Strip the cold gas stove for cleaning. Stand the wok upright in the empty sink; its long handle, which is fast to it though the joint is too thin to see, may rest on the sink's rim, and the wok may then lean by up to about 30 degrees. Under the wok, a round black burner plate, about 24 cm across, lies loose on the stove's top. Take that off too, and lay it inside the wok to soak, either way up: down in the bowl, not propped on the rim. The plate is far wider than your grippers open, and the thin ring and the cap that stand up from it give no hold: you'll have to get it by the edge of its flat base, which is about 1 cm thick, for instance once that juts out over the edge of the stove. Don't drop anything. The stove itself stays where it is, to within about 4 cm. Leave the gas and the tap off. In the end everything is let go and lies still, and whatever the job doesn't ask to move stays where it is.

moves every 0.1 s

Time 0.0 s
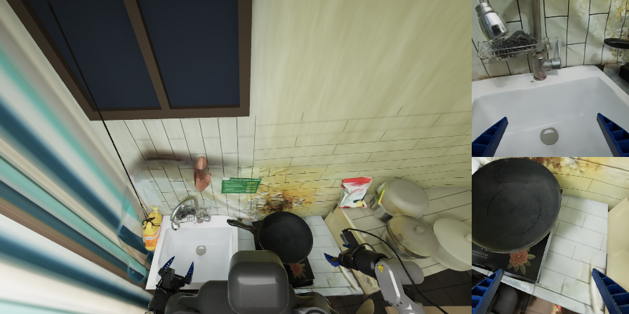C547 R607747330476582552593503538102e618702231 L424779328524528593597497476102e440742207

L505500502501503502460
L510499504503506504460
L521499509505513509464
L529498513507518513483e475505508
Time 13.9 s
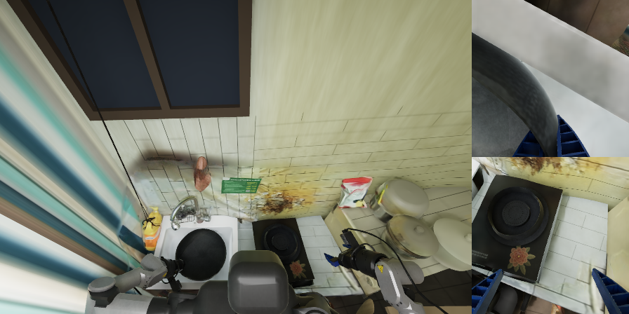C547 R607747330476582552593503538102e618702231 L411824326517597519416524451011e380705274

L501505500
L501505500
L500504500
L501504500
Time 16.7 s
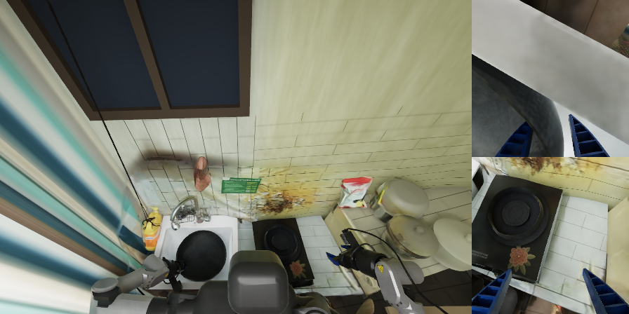C547 R606747330476582552592503538077e618701232 L411828326516597518416523451039e380710275

R498506504500495499483 L498490497
R496513509499490498491 L496479496
R494519513498487497500e509486521 L496471495
R492525517498483496500e512483529 L497463496
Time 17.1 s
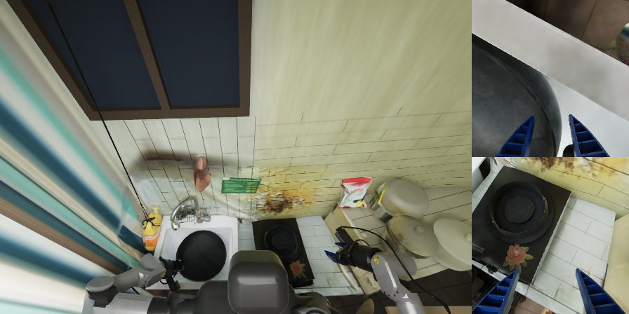C547 R605752335471583547585500553064e621699238 L410819324516597518416523451039e381700274

R492530517496480496500 L500460496501501499500
R491531518496479496500 L513464502502502495494
R491530520497479496500 L524471507503503492494
R491530519497479496500 L540477516505504488500
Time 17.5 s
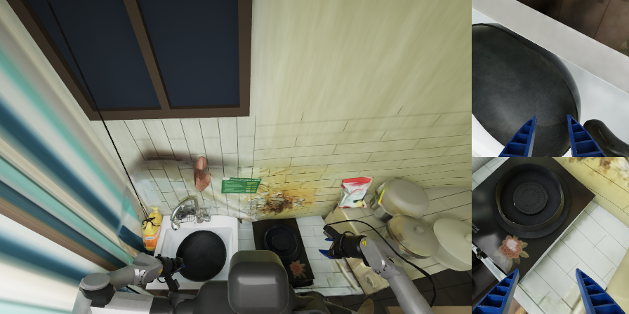C547 R601765342464587533564498577064e626693256 L418806325526595520417532455034e382689274

R492530519497480495500 L549482522506504486500
R492530520497480495500 L556484524506505484500
R492531519497479495500 L557484524506506484500
R495531519497479494500 L556487524506505485500
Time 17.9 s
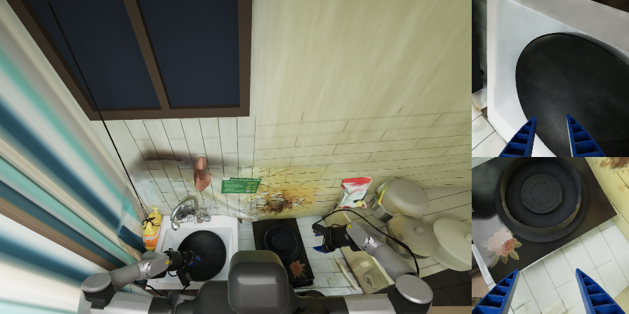C547 R597776351460590518536497593064e624683279 L440800333547585523423553464034e381696275

R497532518497480493500 L555489524506505485500
R498534516496481493500 L554494523505505486500
R497534514496482494500 L552498524505505487500e503555508
R495532513497487496500 L551503523505506489500e508559510
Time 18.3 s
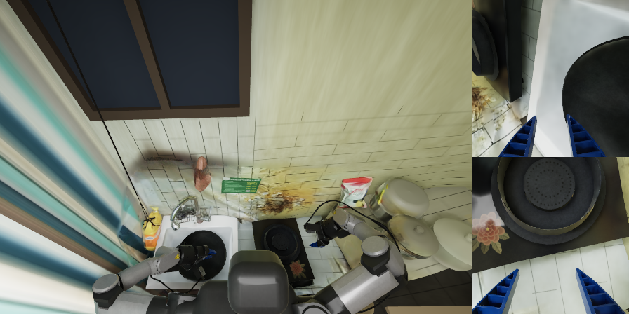C547 R595789359464593505510498599064e614680303 L463799341565572524432569474034e382715279

R495532511498491497500 L549506522504505489500
R496528508499495498500 L550508522503505489500
R497523506 L550509521503505490500
R498516504 L550509521504505490500
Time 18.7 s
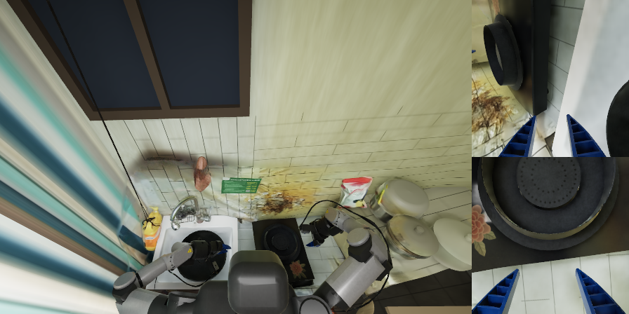C547 R593799362466594501503500600064e610686312 L483802349576561522442579482034e390736286

R499511503 L549509520504505490500
R499505502 L544508518502505491500
L539506516502504492500
L526503512502502494500e524523507
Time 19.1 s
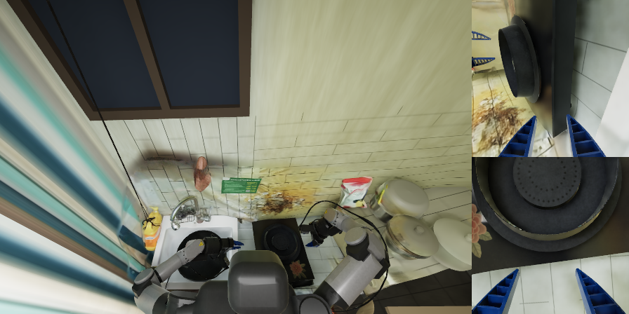C547 R593801362466594501504500600064e609688313 L501806355584550518451586489034e402750292

L516502507501501496500e517516503
L506501505
L502500502
hold
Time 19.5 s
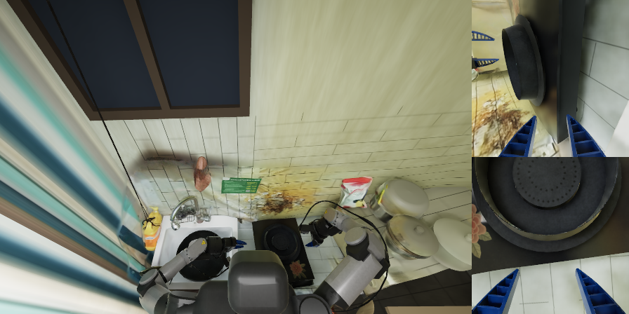C547 R593801362466594501504500600064e609688313 L503806356586548518453588490034e406753293

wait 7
R500506500
R500512500
R500523498
R500530498499501501500
